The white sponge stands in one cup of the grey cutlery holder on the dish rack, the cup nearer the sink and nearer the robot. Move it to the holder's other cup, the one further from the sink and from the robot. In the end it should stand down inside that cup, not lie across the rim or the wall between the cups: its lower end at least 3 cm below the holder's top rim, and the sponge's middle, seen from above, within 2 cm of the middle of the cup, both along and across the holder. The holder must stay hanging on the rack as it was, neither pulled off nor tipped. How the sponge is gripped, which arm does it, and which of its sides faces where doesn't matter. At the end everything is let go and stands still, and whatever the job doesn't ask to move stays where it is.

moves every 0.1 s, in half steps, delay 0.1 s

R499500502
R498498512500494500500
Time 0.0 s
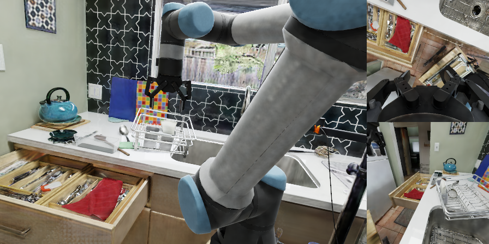C516 R489537417500600498599500512085

R496498524500486500500
R493498538500478500500
R489498549500472500500
R489498562500468500500
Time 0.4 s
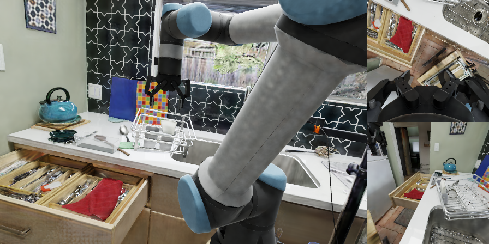C516 R487536422500600498597500523085

R487500572500462500500
R488502581499456502500
R488504589499452502500
R489508596499450502500
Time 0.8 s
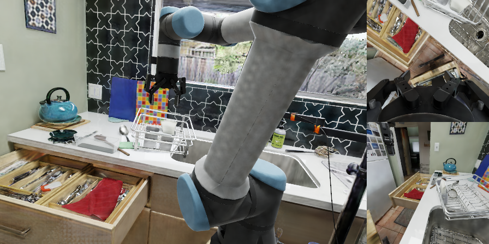C516 R485536436500600498588501547085

R491512603502448501500
R492516605502446501500
R495518609502444501500
R497524609500444500500
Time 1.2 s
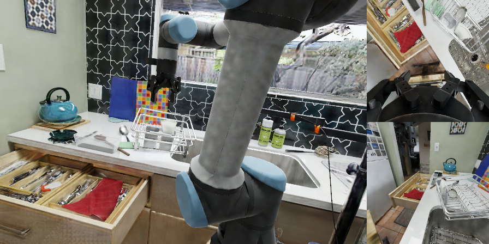C516 R483538455500600499568501573085

R502528609500444500500
R502532607500446500500
R506532602500448500500
R506534598500450500500
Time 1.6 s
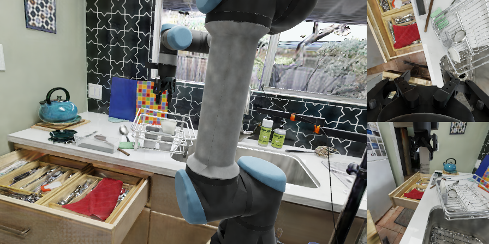C516 R483543474499600500539501592085

R508536590500452500500
R509536582500456500500
R510536574501462498500
R510532563501468498500
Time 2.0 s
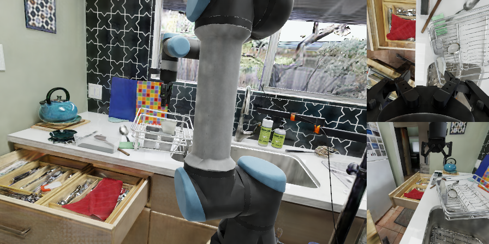C516 R485549490500600500512500599085

R510528550500474500500
R508520537500480500500
R505514521498488499500
R503508510
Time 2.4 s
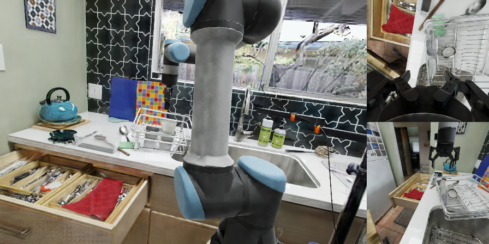C516 R486552497500600500499500600085

R501504503
hold
hold
R501504498
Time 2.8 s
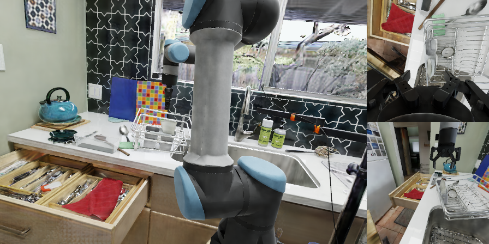C516 R486552498500600500498500600085

R501504498
R501504498
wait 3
R503512503500498500486
R508524507500498500486
R509532512500496500487
R511532512
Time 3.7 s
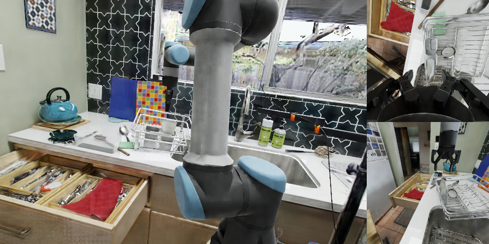C516 R487556499500600500497500600071

R509530512500496500500
R509530510500496500486
R506532508500496500486
R506534508500496500487
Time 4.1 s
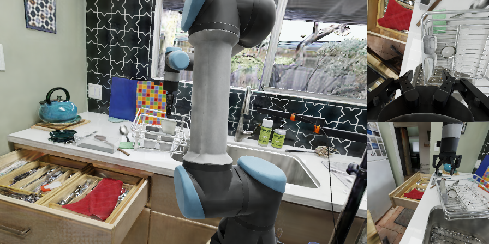C516 R488561500500600500494500600059

R506534506
R507528505500496500500
R503526503
R501524503
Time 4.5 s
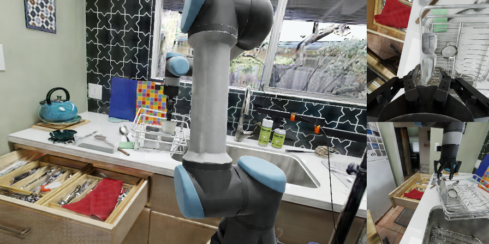C516 R489566501500600500492500600058

R500524500
R501522498
R501520498
R500520500
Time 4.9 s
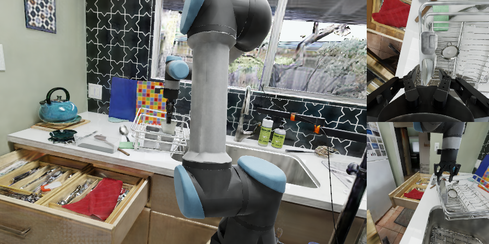C516 R489570501500600500492500600058

R500518500
R500512500
R500510500
R500510500
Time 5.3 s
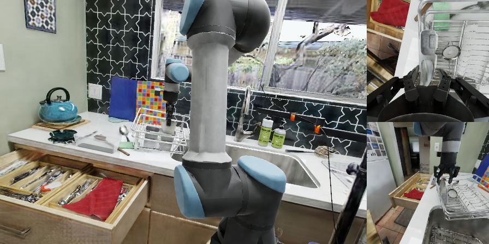C516 R489572502500600500492500600058

R500512500
R501510498
R501510498
R501510498
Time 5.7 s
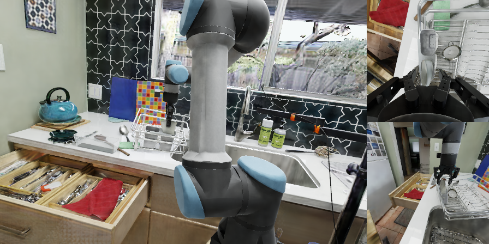C516 R489574501500600500492500600058

R500510500
R500508500
R500508500
R500506500
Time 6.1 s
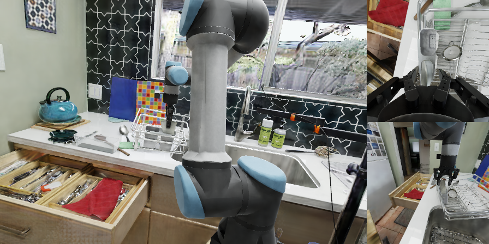C516 R489575501500600500492500600058

R500508500
R500506500
R500506500
R500506500
